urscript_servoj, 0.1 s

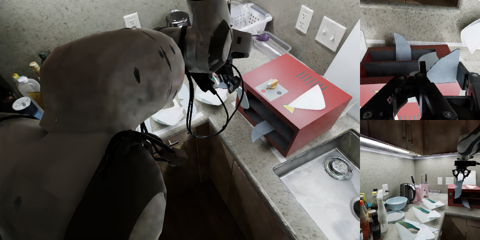R joints 4 -3 -24 -120 -10 132 44, 556 -227 310, 19 -19 -96, 84 55 5, 44. Camera -11 -174 862, 60 13 -79, 8 -99 -10
servoj([0.0635, -0.0466, -0.4125, -2.1014, -0.1779, 2.3088, 0.7751])
rq_move(129)

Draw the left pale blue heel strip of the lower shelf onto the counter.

servoj([0.0663, -0.0425, -0.4116, -2.0816, -0.2001, 2.2645, 0.7831])
rq_move(243)
